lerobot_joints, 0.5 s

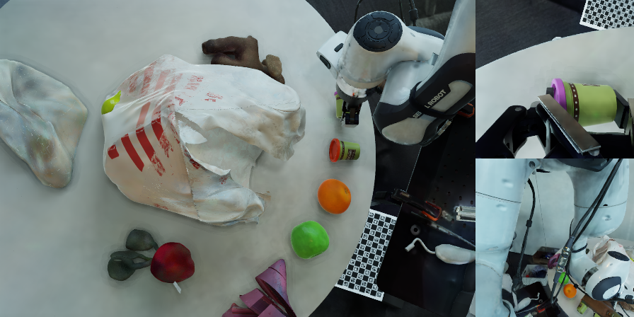R joints -7 25 3 -151 -9 171 -16, 377 -12 35, -9 1 -100, -34 94 4, 59. Camera 472 361 1045, 7 -16 -98, -91 -41 0
{"j1.pos": -6.9, "j2.pos": 24.6, "j3.pos": 2.8, "j4.pos": -151.1, "j5.pos": -9.2, "j6.pos": 170.9, "j7.pos": -15.6, "grip.pos": 66}

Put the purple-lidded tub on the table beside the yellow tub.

{"j1.pos": -5.3, "j2.pos": 27.3, "j3.pos": 1.3, "j4.pos": -150.6, "j5.pos": -9.5, "j6.pos": 173.4, "j7.pos": -15.1, "grip.pos": 21}
